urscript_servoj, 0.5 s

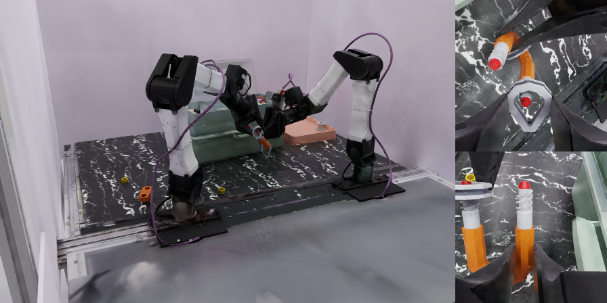R joints 17 93 39 21 -76 -36, 265 -55 118, -9 98 -15, 99 11 7, 17. L joints -50 77 56 -17 8 -33, 211 -16 166, 39 -68 -62, -48 -72 49, 42. Camera -919 553 583, 86 -35 -37, -38 -93 0
servoj([0.3051, 1.6274, 0.6867, 0.3634, -1.3192, -0.6348]) # right
rq_move(208) # right
servoj([-0.8769, 1.3506, 0.9718, -0.2958, 0.1379, -0.5750]) # left
rq_move(135) # left

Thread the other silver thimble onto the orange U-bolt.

servoj([0.3051, 1.6274, 0.6867, 0.3634, -1.3224, -0.6348]) # right
rq_move(255) # right
servoj([-0.9271, 1.4850, 0.9153, -0.1333, 0.0926, -0.6241]) # left
rq_move(255) # left
